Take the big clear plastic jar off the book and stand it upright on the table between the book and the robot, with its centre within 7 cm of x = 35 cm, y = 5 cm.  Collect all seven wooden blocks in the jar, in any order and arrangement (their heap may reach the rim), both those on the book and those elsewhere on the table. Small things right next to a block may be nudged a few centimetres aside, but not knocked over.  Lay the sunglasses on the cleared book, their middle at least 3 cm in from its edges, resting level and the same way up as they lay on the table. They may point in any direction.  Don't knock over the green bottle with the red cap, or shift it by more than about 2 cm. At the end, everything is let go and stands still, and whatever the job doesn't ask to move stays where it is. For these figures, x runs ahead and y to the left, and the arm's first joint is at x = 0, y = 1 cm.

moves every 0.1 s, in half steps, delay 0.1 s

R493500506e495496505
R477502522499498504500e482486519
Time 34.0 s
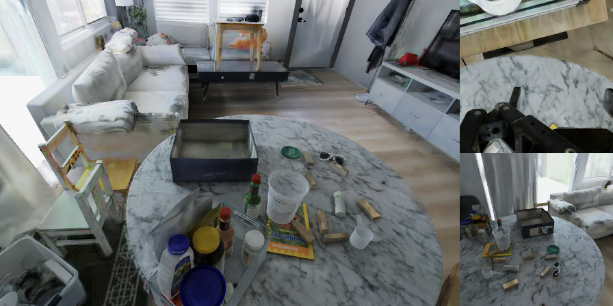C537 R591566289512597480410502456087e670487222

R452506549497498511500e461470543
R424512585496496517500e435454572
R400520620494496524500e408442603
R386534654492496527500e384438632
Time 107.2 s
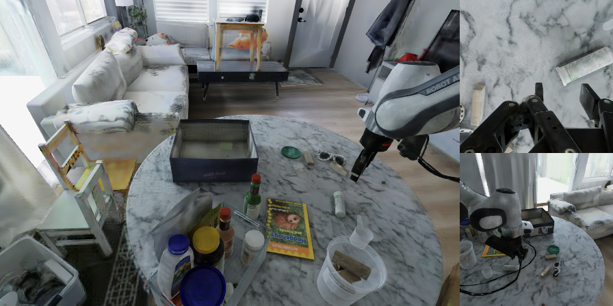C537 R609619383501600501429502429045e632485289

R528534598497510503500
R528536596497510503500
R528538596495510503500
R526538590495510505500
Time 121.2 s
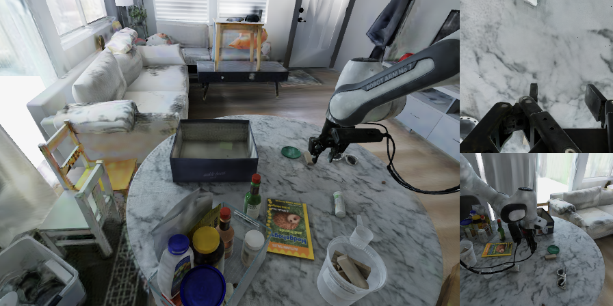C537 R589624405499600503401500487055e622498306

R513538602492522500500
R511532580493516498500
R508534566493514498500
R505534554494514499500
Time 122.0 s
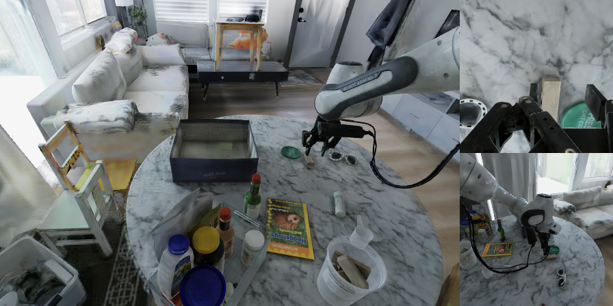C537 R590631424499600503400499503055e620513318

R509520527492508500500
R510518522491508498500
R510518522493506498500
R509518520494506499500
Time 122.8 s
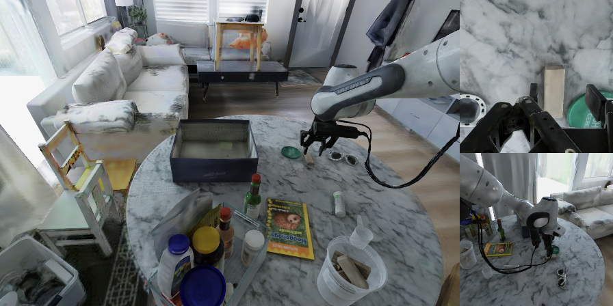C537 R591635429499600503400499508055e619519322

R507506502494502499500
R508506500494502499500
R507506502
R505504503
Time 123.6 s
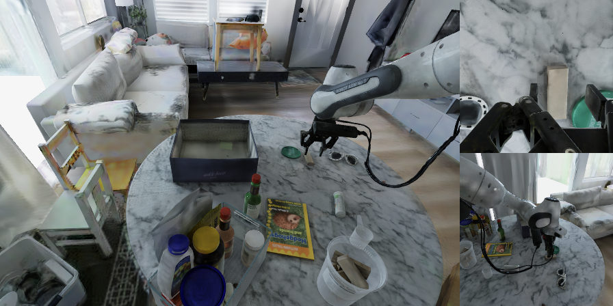C537 R591635430500600500400500509055e619521323

hold
R500514500500496500500
R500528500500494500500
R500538500500492500500
R499540504500492500500
R496534507502494501500
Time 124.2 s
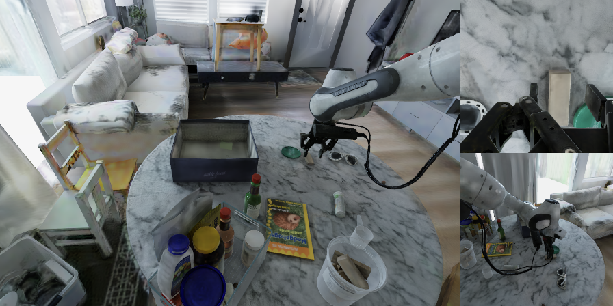C537 R592638429500600499400500507055e619523324

R495528512502494501500
R495524512504496501500
R495522514505496503500
R495522514505496503500
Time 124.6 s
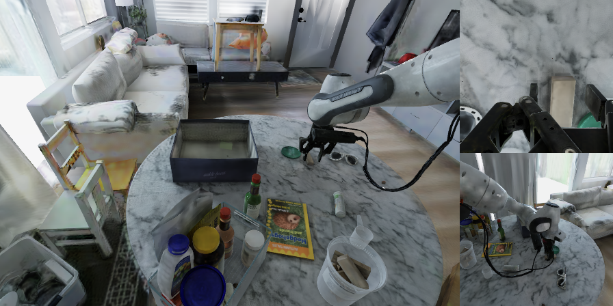C537 R592643429501600498400501505055e618525325

R495520514505496503500
R493514514505496503500
R493510512507496502500
R493506512507498502500
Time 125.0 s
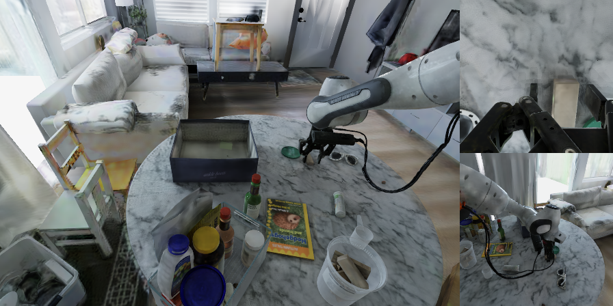C537 R592645429501600497400501504055e618527326

R492504510507498502500
R492502510505498503500
R492502510505498503500
R494504508
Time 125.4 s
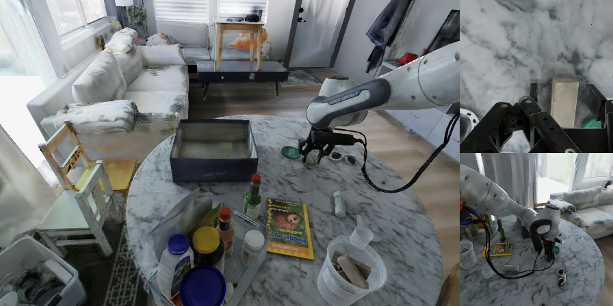C537 R592645429501600498400501503055e618527326

R497504505
hold
hold
hold
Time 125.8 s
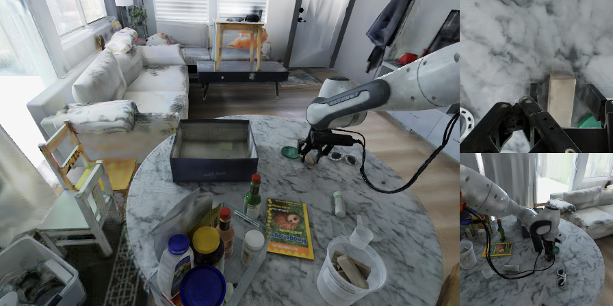C537 R591645430500600500400500503055e618528326

hold
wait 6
R501496498500500500460
R502496500500500500460
R501496498500500500460
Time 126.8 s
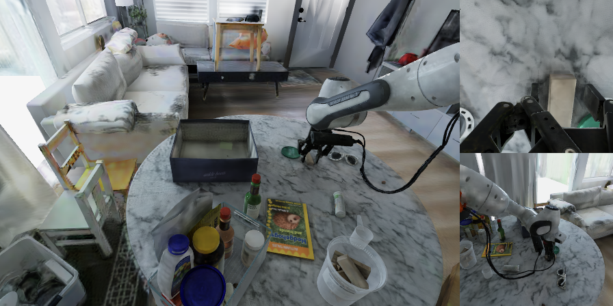C537 R591646430500600500400500503048e619528326

R501498498500500500460
R501498498500500500465
R501500498500500500475
R502462491500498500475
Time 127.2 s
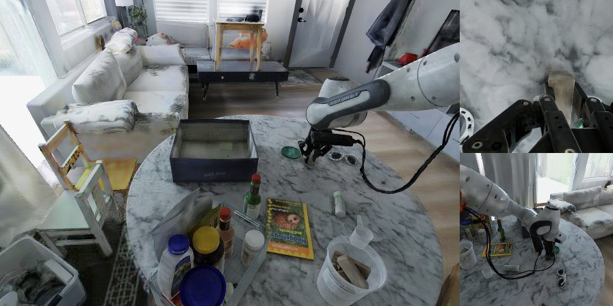C537 R591646430500600500400500503024e619527326

R500422484500496500475
R496390450500488500490
R493372413498480499490
R491372372495472497490
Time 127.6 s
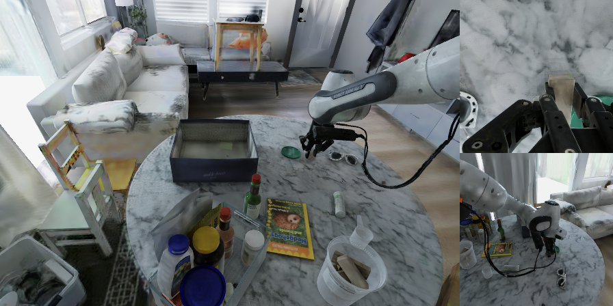C537 R590637430499600502400499500024e619522323

R494408386495478497490
R497416373495476497490
R499422364495474497490
R498416352498470499490
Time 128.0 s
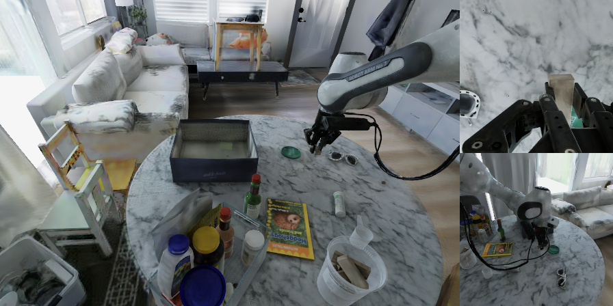C537 R588621415499600500401499485024e621504311

R496422357500470498490
R498432367500472500490
R500444376502476500490
R502458384502478500490
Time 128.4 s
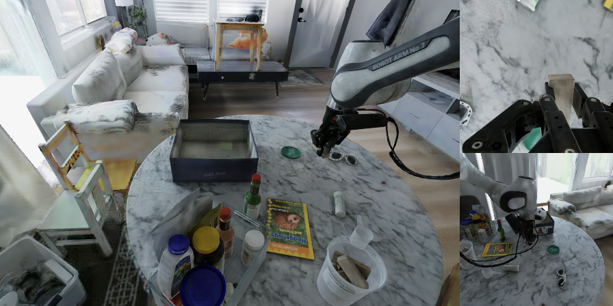C537 R585612399500600499404500472024e624493300

R501464386502478500490
R497468389502478500490
R497474389502478501490
R495478390502478501490
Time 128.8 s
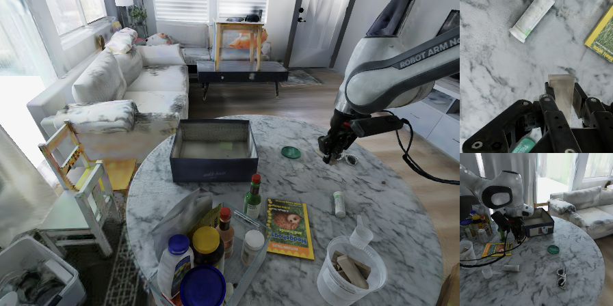C537 R584607384500600499408500461024e627485289

R498480391502478501490
R498484391502478501490
R496488392502480501490
R496490394502480501490
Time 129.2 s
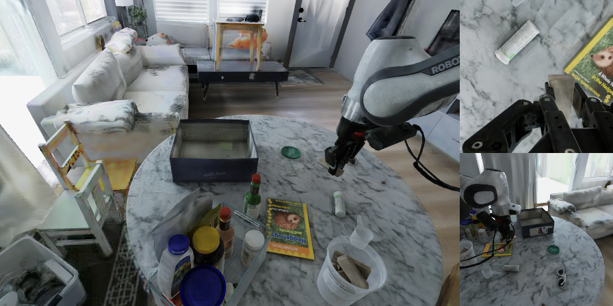C537 R582606369500600498413499451024e631481279

R497490396504480501490
R497490396504480501490
R495490398504480501490
R495490398502480501490
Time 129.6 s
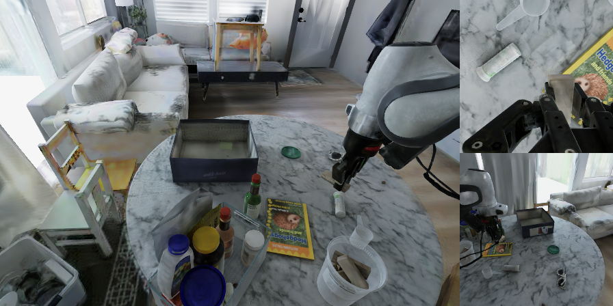C537 R580606352501600499420500441024e635477268

R495490398502480501490
R494490401502480501490
R493490399503480503490
R492488399503480503490
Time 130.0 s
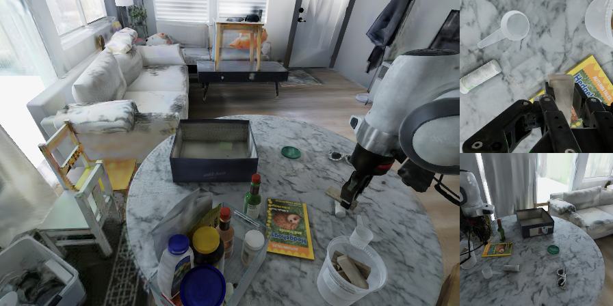C537 R579606339502600499426500433024e639476260

R492488399503480505490
R489490398501482506490
R487490398501482506490
R489492404499482506490
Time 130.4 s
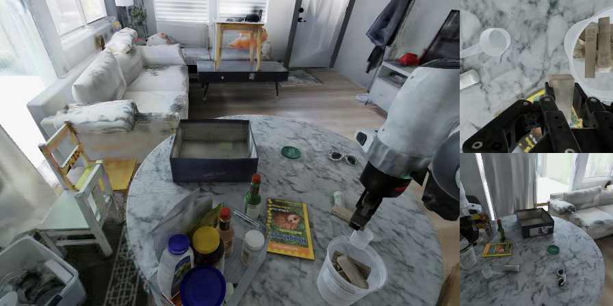C537 R578606325503600500434502425024e644476252

R490490426499488506490
R491494438499490506490
R491496447499490506490
R490500451499490506490
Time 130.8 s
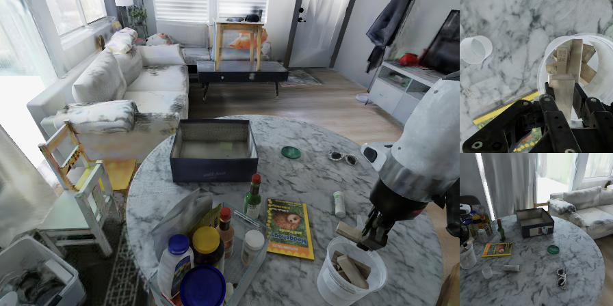C537 R577606314503600500441502420024e648476245

R489500455499492506490
R490498461499494506490
R490498467499496506490
R489496472498496507490
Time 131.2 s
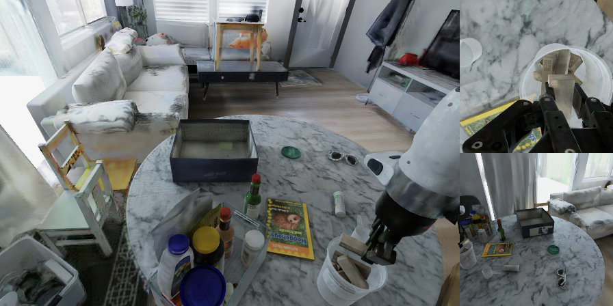C537 R576607308502600501445502416024e651477243

R489496474498496507490
R490496476497498505490
R490496476499498504490
R489496480
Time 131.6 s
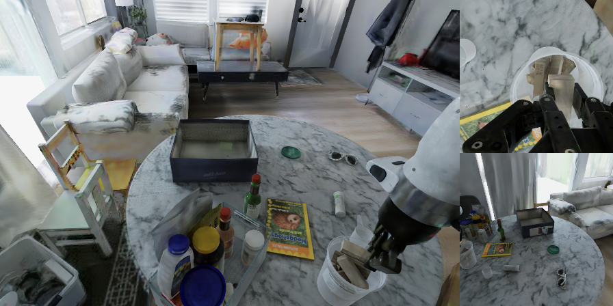C537 R576607305502600501447502415024e652477242

R490494486
R489494490498502507490
R490492492498504507490
R490494494498504507490
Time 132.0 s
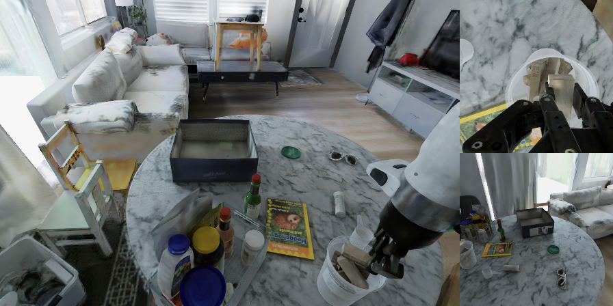C537 R576608304503600501448502414024e652477241

R490494494498502507490
R493494496
R495496497
hold
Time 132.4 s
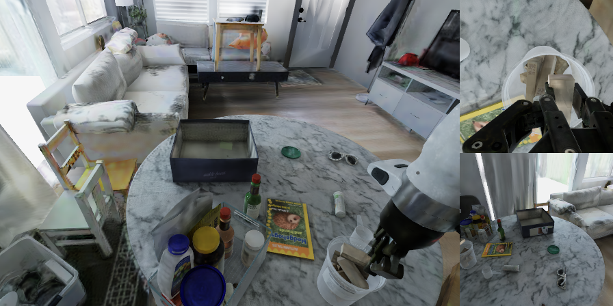C537 R575607303500600500448500415024e653477241

hold
hold
hold
hold
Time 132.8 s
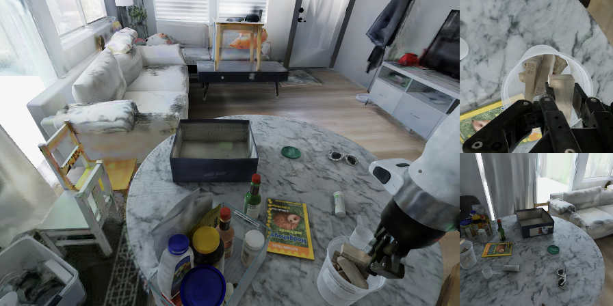C537 R575607303499600500448499415024e654477241

hold
R500518500
R498538500
R500544500
R498544500
R496534501499500496514
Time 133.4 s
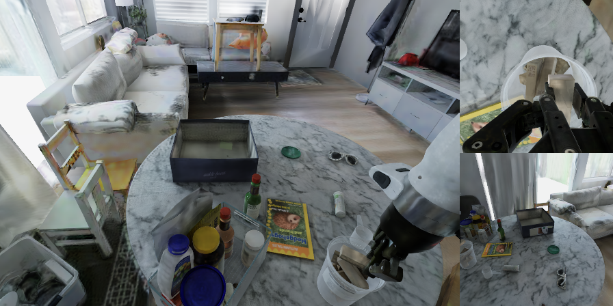C537 R575610303498600501448500415024e653477242

R494522501499500496509
R494514501499500496509
R494508501
R495482503
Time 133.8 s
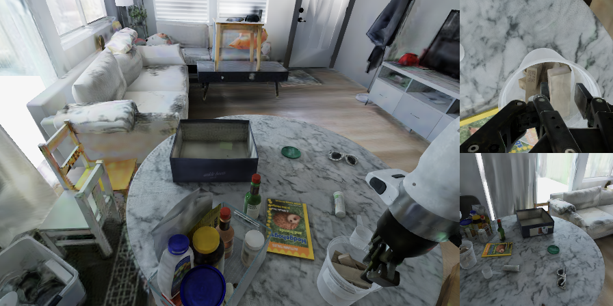C537 R575613303499600500448500415033e650476244

R495460503
R504442526500500498540
R517428543499500496540
R533446568499500496540
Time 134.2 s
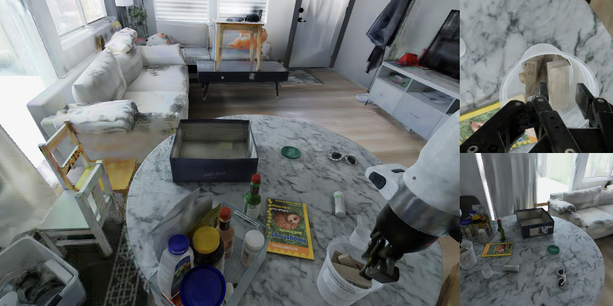C537 R574609304498600500448499415040e651477243

R546468585499498494532
R552492594499498494524
R553506596498498492515
R549514597496496493507
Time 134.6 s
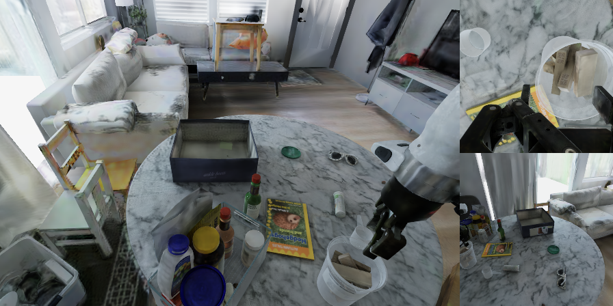C537 R579604315497600501448499415073e653477243

R543518599498496492500
R538522604498496492500
R537524606499496494500
R537524606499496494500
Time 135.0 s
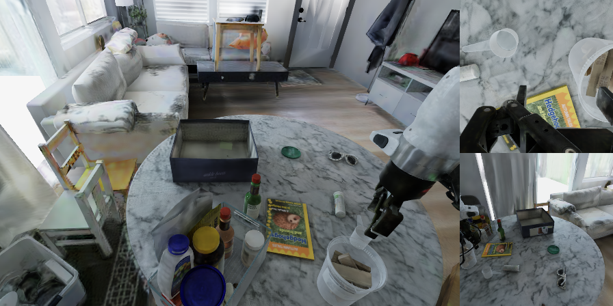C537 R585605327497600500449499414077e649476249

R539526608499496494500
R539526610499496494500
R539526610499496494500
R539526610501496494500
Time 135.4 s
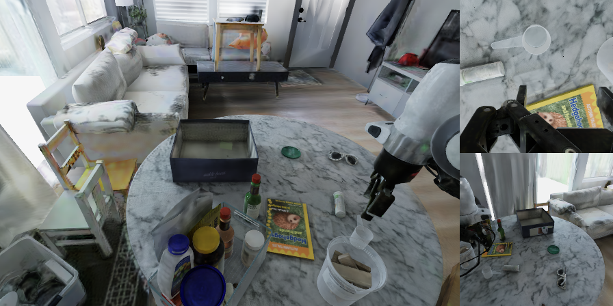C537 R591608341497600500450499414077e644476257

R539526610501496494500
R539526610501496494500
R539526610499496494500
R539526610499498494500
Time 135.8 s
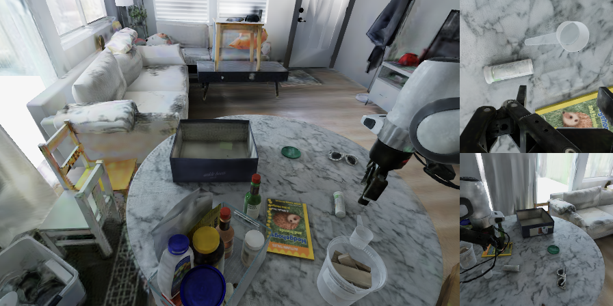C537 R596610354498600500451499413077e640477267

R539528608
R539528608497498497500
R537528608
R537528606
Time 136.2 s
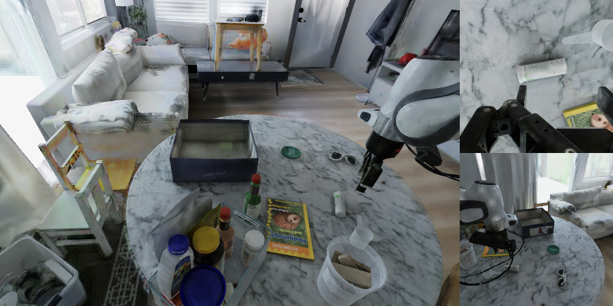C537 R602613368499600501451501413077e636479276

R537528606498498499500
R536528604
R536528602495496497500
R538528602495496497500
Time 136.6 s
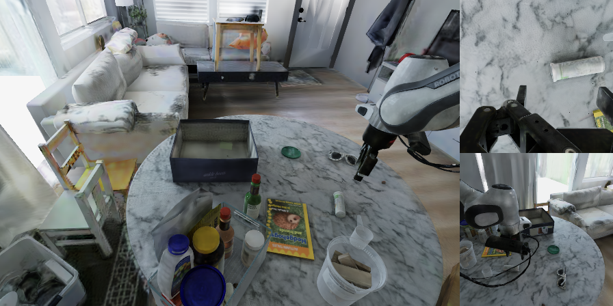C537 R608615382499600502452502412077e632483286

R538528602493496498500
R537528600493498498500
R537526600491498498500
R537526600491498498500
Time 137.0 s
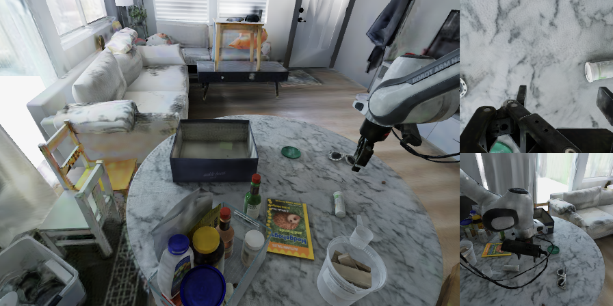C537 R613618395500600503454503411077e630488295

R537526600492498500500
R537528600494498499500
R537530600494498499500
R535530599494498499500
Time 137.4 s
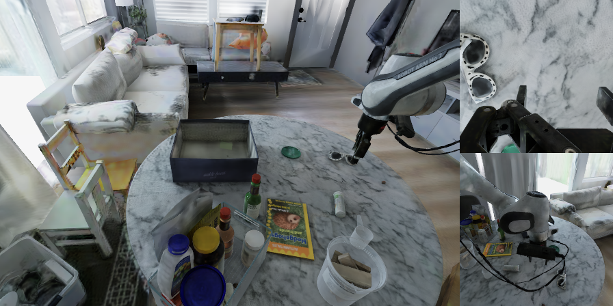C537 R620620410500600503454503411077e629496306

R535532599492498500500
R533534601492498500500
R532534595492498502500
R523530577492498502500
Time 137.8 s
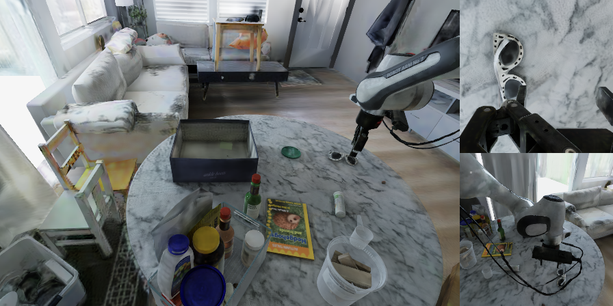C537 R625623423501600503455503411077e630504314

R516534564492498502500
R511534553494498501500
R510532547494498501500
R510530539494498501500
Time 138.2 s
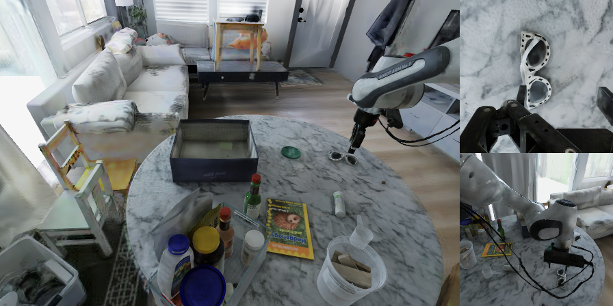C537 R628626430501600503456503410077e630511320

R508526533493498504500
R507524529493500504500
R506520525495500503500
R508520523495500503500
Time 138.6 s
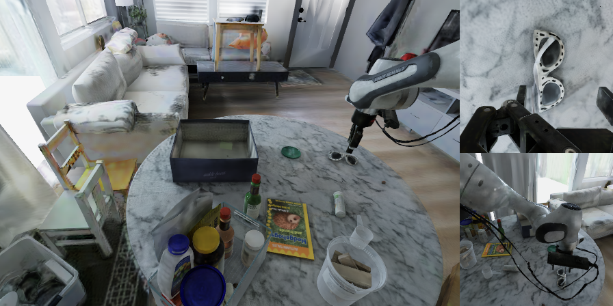C537 R629629435501600502457503410077e631516323

R507520519495500503500
R506518517493500504500
R503516514492500502500
R502512510494500501500
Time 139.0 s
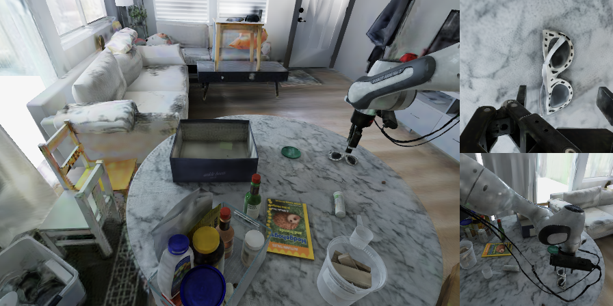C537 R630631437501600502457503410077e631518325

R499510506495500503500
R500508502495500503500
R500508502495500503500
R502508501495500503500
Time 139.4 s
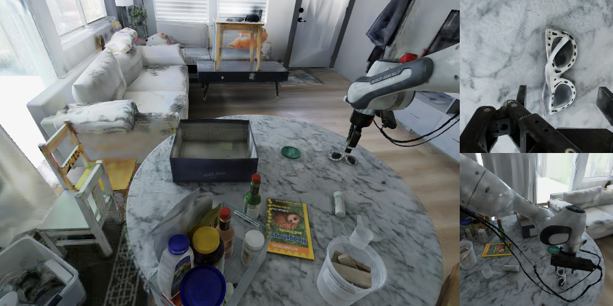C537 R630631438501600502457502410077e632520326

R502506501
R502506501
hold
hold
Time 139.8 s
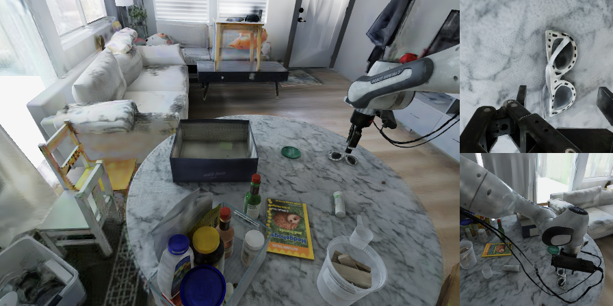C537 R631632438500600500457500410077e633521327

hold
hold
hold
hold
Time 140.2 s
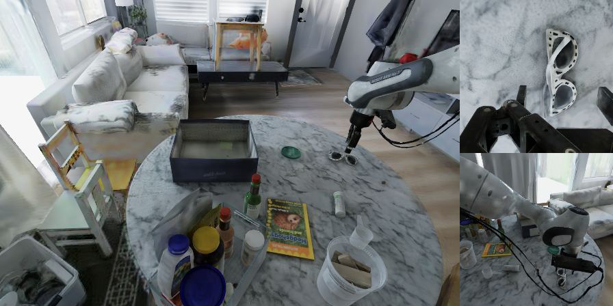C537 R630632438499600500457500410077e633522327

hold
R500518498
R500534498
R500542498
R498546500
R499542506502502500500
R499534513
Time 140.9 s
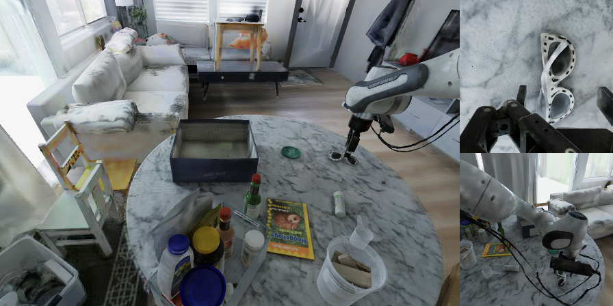C537 R630638436500600497457497410077e633524328

R500530516506502499500
R500526516508502498500
R500524516508502498500
R499524515506502501500
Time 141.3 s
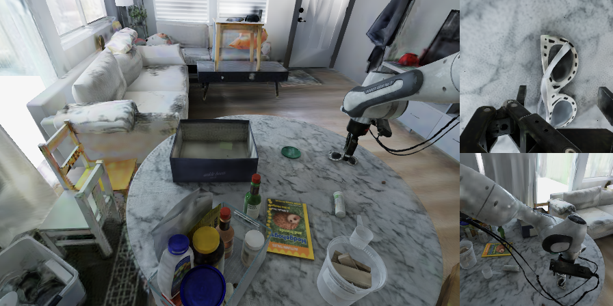C537 R630642436500600497457497410077e632526329

R498522515506502501500
R498516515506502501500
R499512515506502499500
R499506515506502499500
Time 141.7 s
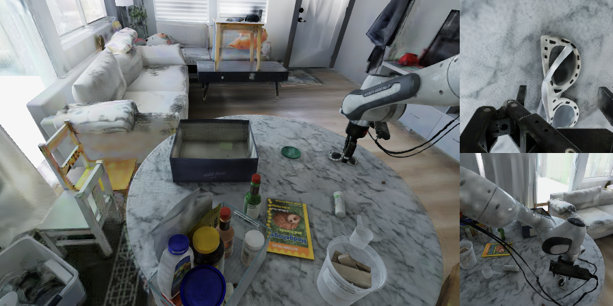C537 R630644436500600497457497410077e632528329

R499504515506502499500
R501504514506502499500
R501504514506502499500
R501506512506502499500
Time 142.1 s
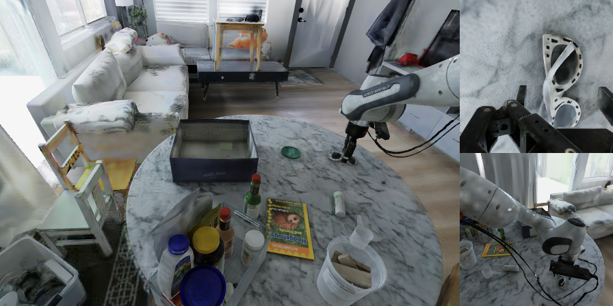C537 R630644437500600498457498410077e632528330

R500504508
R501502504
hold
hold
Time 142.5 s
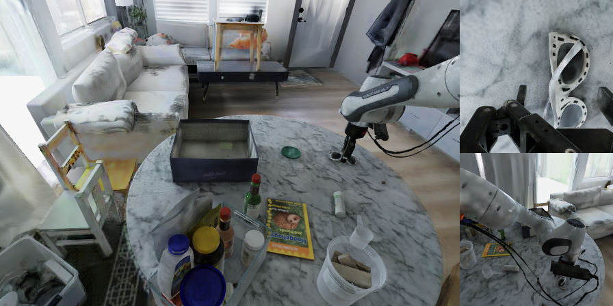C537 R630645438500600500456500410077e632529330

R500498498500500500460
R500496498500500500460
R500498498500500500460
R501498498500500500460
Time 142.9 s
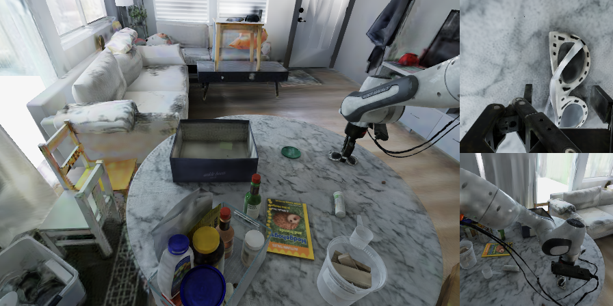C537 R630645438500600500456500410061e632529330

R501500498500500500460
R501500498500500500460
R501500496500500500462
R501502496500500500469
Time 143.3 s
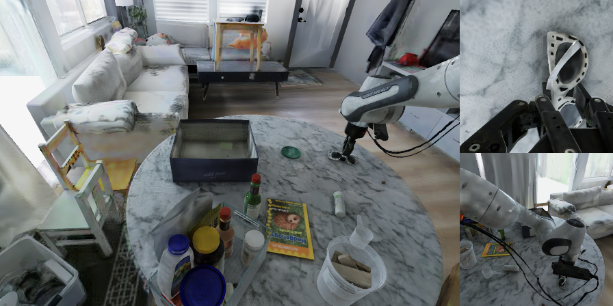C537 R630645439500600500456500410031e632529330

R501474494498500500469
R501446494498500500469
R483424473498504500490
R467408450498510499471
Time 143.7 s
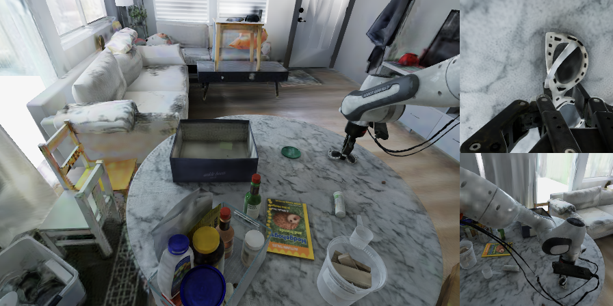C537 R630643440500600501456501410029e632527329

R450424422496514499471
R441446401493516498471
R441468393493516498490
R447482394495516497490
